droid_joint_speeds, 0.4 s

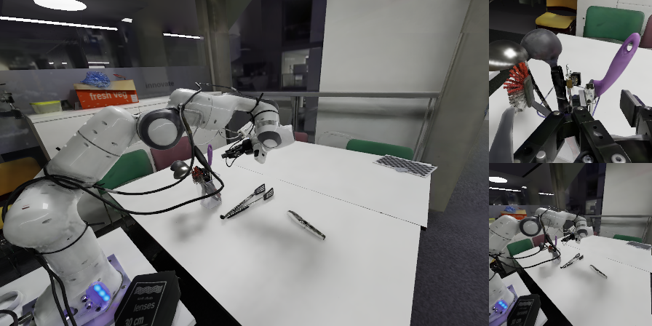R joints -14 50 -6 -63 57 64 48, 626 30 282, -35 87 -35, 92 38 3, 41. Camera 39 -653 635, 66 63 -41, 67 -74 -6

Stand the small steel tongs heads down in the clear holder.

[0.01, 0.00, -0.01, 0.00, 0.01, 0.00, 0.00, 0.53]
